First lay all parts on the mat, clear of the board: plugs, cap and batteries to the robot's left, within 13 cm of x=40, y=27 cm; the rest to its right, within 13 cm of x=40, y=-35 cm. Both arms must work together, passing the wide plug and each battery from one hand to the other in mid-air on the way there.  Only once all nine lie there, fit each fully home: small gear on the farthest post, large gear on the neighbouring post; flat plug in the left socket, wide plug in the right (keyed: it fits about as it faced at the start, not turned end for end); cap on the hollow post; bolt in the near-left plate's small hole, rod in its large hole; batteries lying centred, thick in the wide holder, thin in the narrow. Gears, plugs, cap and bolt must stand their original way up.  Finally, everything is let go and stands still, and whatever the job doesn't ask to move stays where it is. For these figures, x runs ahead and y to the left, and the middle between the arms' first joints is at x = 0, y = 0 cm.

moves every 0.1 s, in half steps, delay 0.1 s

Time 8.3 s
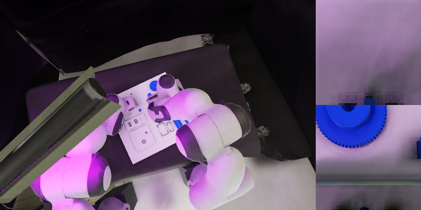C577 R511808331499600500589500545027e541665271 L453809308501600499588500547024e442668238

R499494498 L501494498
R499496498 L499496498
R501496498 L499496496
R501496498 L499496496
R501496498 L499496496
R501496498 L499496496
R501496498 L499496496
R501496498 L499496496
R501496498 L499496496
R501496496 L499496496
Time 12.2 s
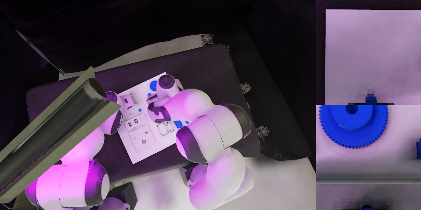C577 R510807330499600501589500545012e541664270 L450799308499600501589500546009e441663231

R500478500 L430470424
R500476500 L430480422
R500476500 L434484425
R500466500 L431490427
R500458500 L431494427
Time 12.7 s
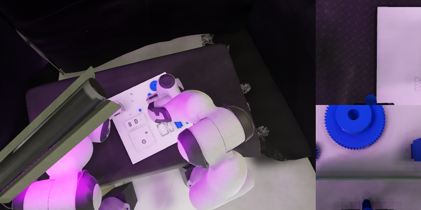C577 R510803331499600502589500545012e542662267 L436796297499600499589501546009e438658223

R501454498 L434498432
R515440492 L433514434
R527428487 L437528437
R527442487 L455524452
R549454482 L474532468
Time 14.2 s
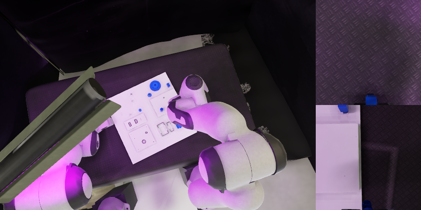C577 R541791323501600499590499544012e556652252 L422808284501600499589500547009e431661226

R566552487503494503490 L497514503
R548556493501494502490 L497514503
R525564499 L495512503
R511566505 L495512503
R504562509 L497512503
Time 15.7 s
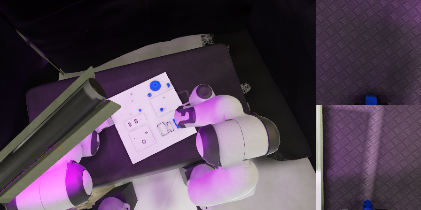C577 R551807319501600500589500545012e555658265 L422809284500600500589500546009e431662228

R496522515 L500504500
R496520515 L500504500
R496518515 L500504500
R496516515 L500504500
R496516515 L500504500
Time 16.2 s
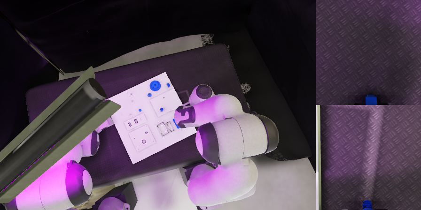C577 R551808320500600500589500545012e555659267 L422809284500600500589500546009e431662228

R496516513 L500504500
R498512508
R499508504 L500504500
R500504500
L500504500
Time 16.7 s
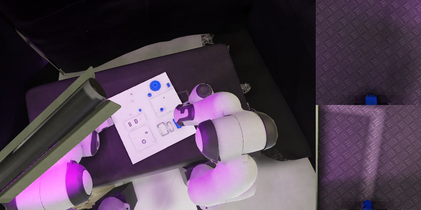C577 R550809321499600501589500546012e555660269 L422809284500600500589500546009e431662228

L500504500
R500502500
R500498500
R500498500500500500516
R501498498500500500516
R501498498500500500516
L500504500
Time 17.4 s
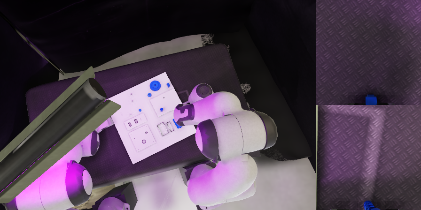C577 R550810321499600500589500546029e555660269 L422809284500600500589500546009e431662228

R500494500
R500492500
R500492500 L500504500
R499492498
R499492498
R499492498
R501490498
R501488498
R499468496
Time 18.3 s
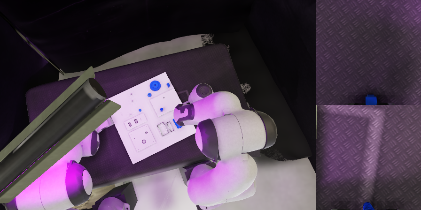C577 R550809322499600501589500546028e555660268 L422809284500600500589500546009e431662228

R500452494
R489430495498502499523
R478412498496502499523
R453424505496502499512
R430442512
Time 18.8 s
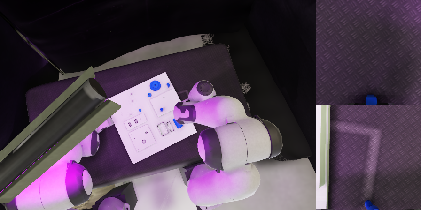C577 R547799324498600503588501547053e556656261 L422809284500600500589500546009e431662228

R418464519495502496500
R412484525495502496500
R410496531493502494500
R411504535493504494500
R436512530493504494500
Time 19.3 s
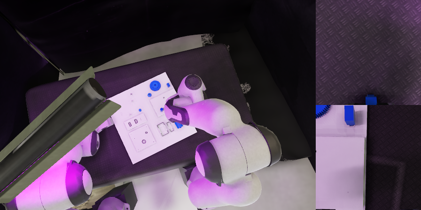C577 R531792329497600503588501547051e553654256 L422809284500600500589500546009e431662228

R435518532493504494500
R432520535493504494500
R421520538493504494500
R435518532493502494500
R435522532493502494500
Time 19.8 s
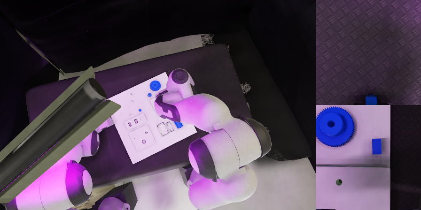C577 R518792334496600503588502547051e548657260 L422809284500600500589500546009e431662228

R440524529494502492500
R444524530496504493500
R447524527496504493500
R464522519496504493500
R470524517496504493500
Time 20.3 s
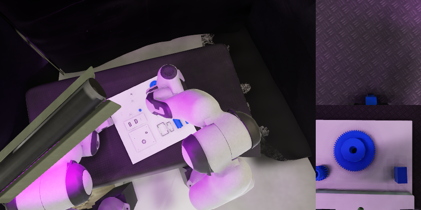C577 R508794338496600502588502547051e544660264 L422809284500600500589500546009e431662228

R477522514496504493500
R477522514496502493500
R478520512496502493500
R478520511496502493500
R480520511496504493500
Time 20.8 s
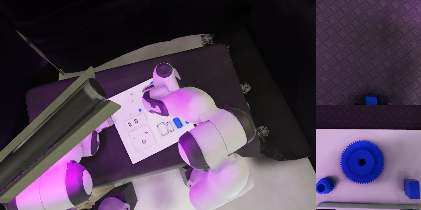C577 R504795340496600502588502547051e542662267 L422809284500600500589500546009e431662228

R481520509496504493500
R483518510496504493500
R488518507496502493500
R493516504496502491500
R497514503496502491500
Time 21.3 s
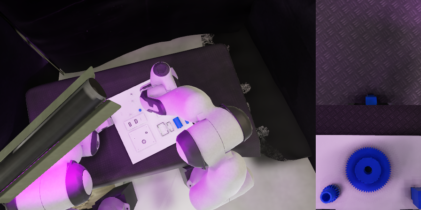C577 R501796341496600502588503547051e541663268 L422809284500600500589500546009e431662228

R499512502496502493500 L500504500
R499512502496504493500
R499512502496504493500
R499512504498502493500 L500504500
R499508504 L500504500
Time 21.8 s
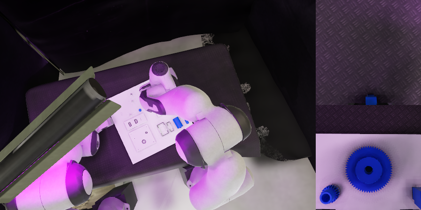C577 R501797341498600501589501546051e540664269 L422809285500600500589500546009e431662228

R501506502 L500504500
R503502503 L500504500
R504498501 L500504500
R502496501 L501504498
L501504498
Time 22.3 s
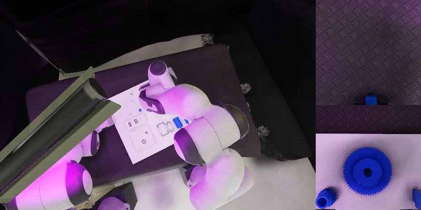C577 R501798342500600501589500546051e539665270 L422809285500600500589500546009e431662228

L501504498
L501504498
L501504498
L501504498
L501504498
L501504498
L501504498
L501504498
L501504498
L501504498
L501504498
L501504498
L501504498
R503500497 L501504498
R503502497 L501504498
R494512515 L501504498
R485522531 L501504498
R482522534 L501504498
R481536538 L501504498
R482546536 L501504498
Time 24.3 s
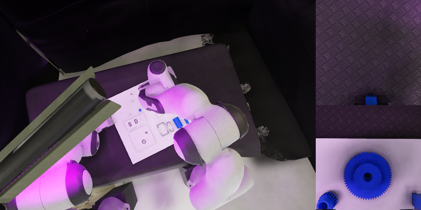C577 R500798344499600501589500546051e538666271 L422809285500600500589500546009e431662228

R482552534 L501504498
R485550533 L501504498
R486542529 L501504498
R487538525 L501504498
R490536522 L501504498
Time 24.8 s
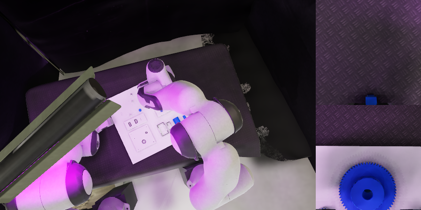C577 R499803346500600500589500546051e536669274 L422809285500600500589500546009e431662228

R490536520 L501504498
R491536518 L501504498
R491536518 L501504498
R491530518 L501504498
R490526520 L501504498
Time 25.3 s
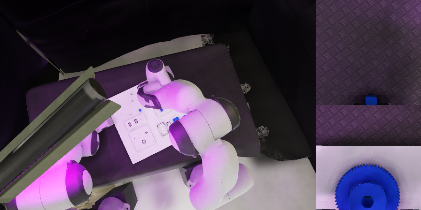C577 R499806346501600499589500546051e536671276 L422809285500600500589500546009e431662228

R490522520 L501504498
R490520520 L501504498
R491518518 L501504498
R491518518 L501504498
R492518514 L501504498
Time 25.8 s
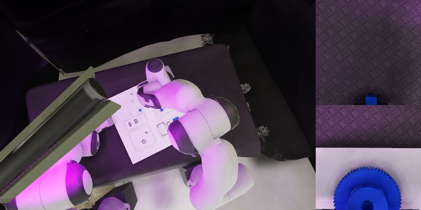C577 R498807347500600500589500546051e535672277 L422809285500600500589500546009e431662228

R495514511 L501504498
R498508508 L501504498
R499502504 L501504498
L501504498
R501494498 L501504498
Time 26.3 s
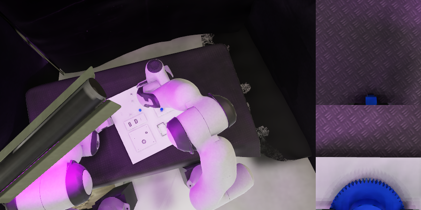C577 R497810349500600501589500546051e534674279 L422809285500600500589500546009e431662228

R501496498 L501504498
R501496496 L501504498
R501496496 L501504498
R501496496 L501504498
R501496496 L501504498
R501496496 L501504498
R501496496 L501504498
R501496496 L501504498
R501496496 L501504498
R501496496 L501504498
R503496497 L501504498
R503498497 L501504498
R503498497 L501504498
L501504498
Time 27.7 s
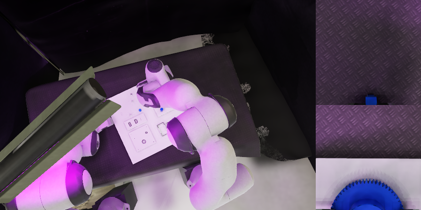C577 R497809349500600501589500546051e534674278 L422809285500600500589500546009e431662228

L501504498
L501504498
L501504498
L501504498
R500500500498500499480 L501502498
R500500500498500499480 L501498498
R500500500498500499494 L501498498500500500516
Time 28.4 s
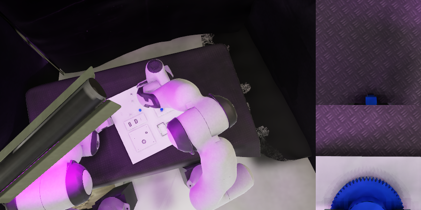C577 R498809349500600501589500546033e534674278 L422809285500600500589500546009e431663228

L501498498500500500516
L501498498500500500515
hold
L500494500
L500494500
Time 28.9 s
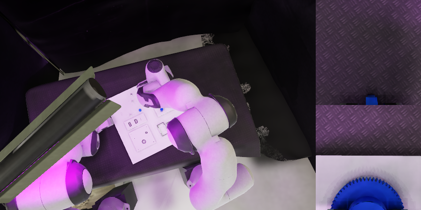C577 R498809348500600500589500546033e534674278 L422810284500600500589500546022e431663229

L500494500
L500494500
R499502504500500500467 L501494498
R499502504502500501467 L501494498
R499502504502500501468 L501490498
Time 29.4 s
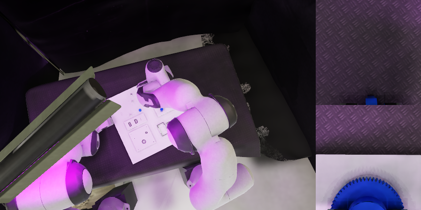C577 R498809348500600500589500546033e535674278 L422810285500600500589500546022e431663228

L501488498
R499482502 L501468498
R499462502 L501450496
R513438499 L515428500498500499506
R528418497 L531412500496500499506
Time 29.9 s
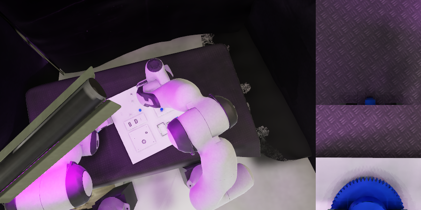C577 R497806349500600501589500546033e536672277 L421806286500600501589500546024e432661226

R556426493 L556424507
R583444486 L576440511
R597464481 L588462512497496497500
R604482477 L595480516495496496500
R602490477 L598490521495494496500
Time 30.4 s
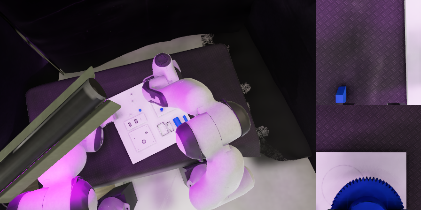C577 R510796351500600501589500546033e542666272 L433796291499600502590500544027e437656219

R600494478 L596494527495494496500
R567494482 L569496521495494496500
R567496483 L568498525494494498500
R568500486 L571502528494494498500
R580504487505500504490 L582504533494494498500
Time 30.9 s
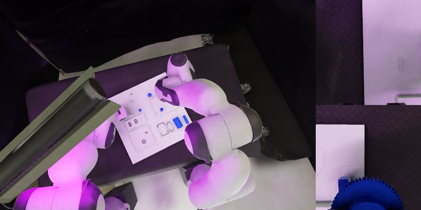C577 R526796349501600499589499546033e548663271 L447793296500600503590499544027e442656220

R563502489505500504490 L567508527494494498500
R560512488505502505490 L571510528492494498500
R553520488505500505490 L572512531492496498500
R555528488505500505490 L583512536494496498500
R540524490 L565512528494496498500
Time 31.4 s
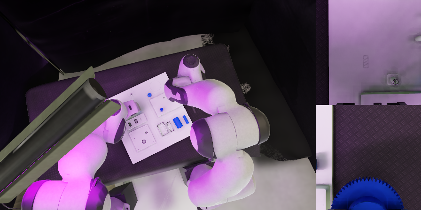C577 R538798348501600499589500546033e552662271 L461793301501600503589498545027e446658223

R525536492 L567518529494496500500
R509546496 L563522528494496500500
R501552498 L563524528494496500500
R498548499 L552522523494496500500
R498542501 L544524521494496500500
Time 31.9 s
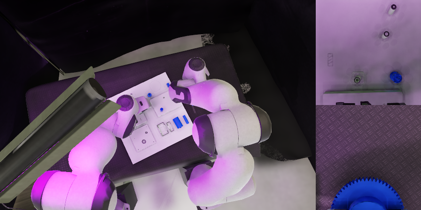C577 R542803347500600499589500546033e553664274 L473794306501600503589498545027e449661227

R497534503 L534524518494496500500
R496528505 L529524516494496500500
R496524507 L525522513493496502500
R496524507 L524520511493496502500
R496522507 L522518510495496503500
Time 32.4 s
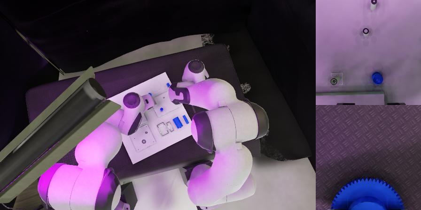C577 R543807346500600499588500547033e553666276 L478797309501600502589498545027e451663231

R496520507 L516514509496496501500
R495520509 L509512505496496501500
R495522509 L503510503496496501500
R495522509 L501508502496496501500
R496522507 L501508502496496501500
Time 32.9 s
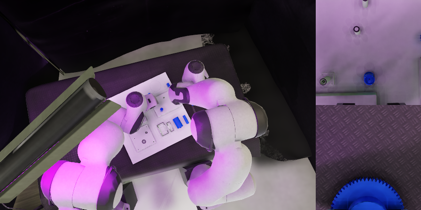C577 R543808347500600499588500547033e553667277 L480798309501600502589498545027e452664232

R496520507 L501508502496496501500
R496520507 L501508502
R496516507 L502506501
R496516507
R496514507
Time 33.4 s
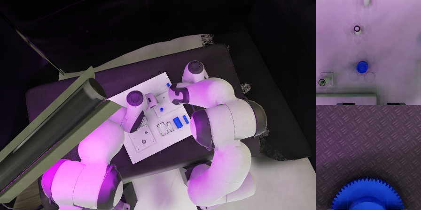C577 R543809347501600499588500547033e552668278 L480799310501600500589499546027e452665233

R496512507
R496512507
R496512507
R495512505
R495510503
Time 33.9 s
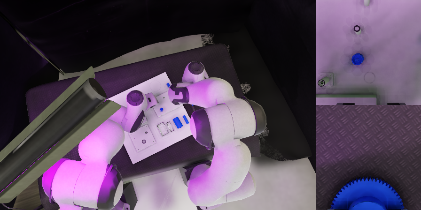C577 R543810347499600500589500546033e552668279 L480799310501600500589499546027e452665234

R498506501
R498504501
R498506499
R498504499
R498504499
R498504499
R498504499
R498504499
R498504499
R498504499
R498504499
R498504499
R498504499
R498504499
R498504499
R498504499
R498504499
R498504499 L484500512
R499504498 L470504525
